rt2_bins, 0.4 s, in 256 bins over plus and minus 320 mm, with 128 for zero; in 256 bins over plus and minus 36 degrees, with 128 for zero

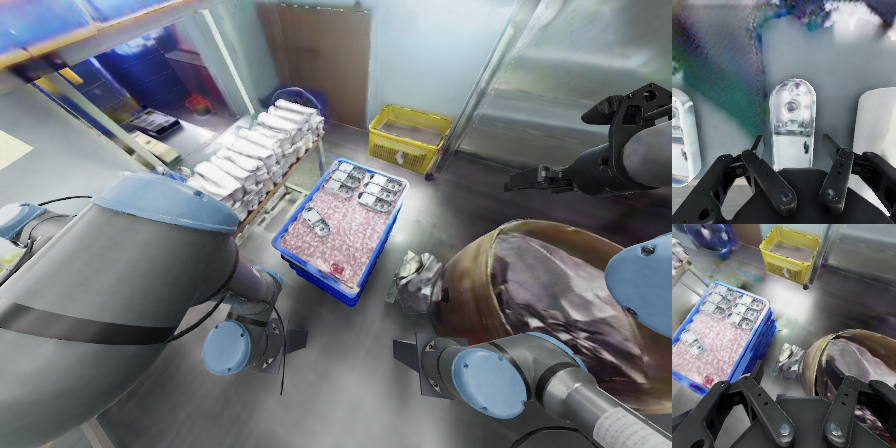R 371 -368 419, 47 0 -88, 0 -100 0, 87. L 191 667 180, 0 0 -100, 91 -41 0, 87. Camera 66 -1 761, 49 11 -87, 10 -99 -7

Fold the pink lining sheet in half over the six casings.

0 128 128 128 128 128 128 1 131 102 152 128 128 113 1
